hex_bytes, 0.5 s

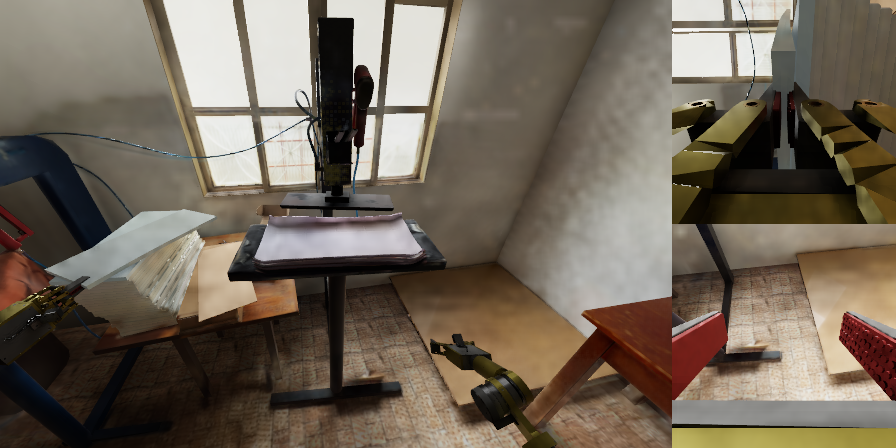R 405 804 518, -1 67 74, 100 -2 3, 83. L -710 467 474, 6 0 100, -1 100 0, 4. Base. Camera 790, 0 50 87, 100 0 0

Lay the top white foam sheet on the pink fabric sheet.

80080080080080080000080B59481780988E7F6FFF800800800
